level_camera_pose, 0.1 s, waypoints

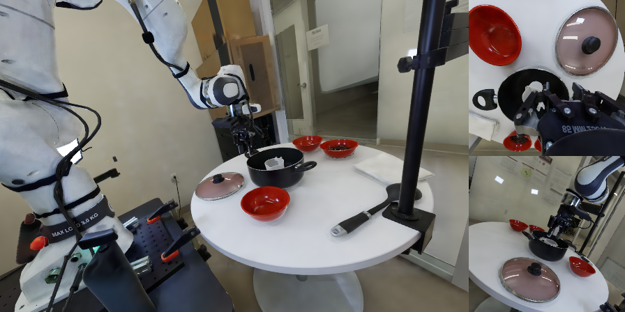R -5 246 708, -4 100 4, -61 -6 79, 61. Camera 399, -8 33 94, 97 23 0
R499561427496600504439494579061

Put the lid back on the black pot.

R490561427498600502440497580067
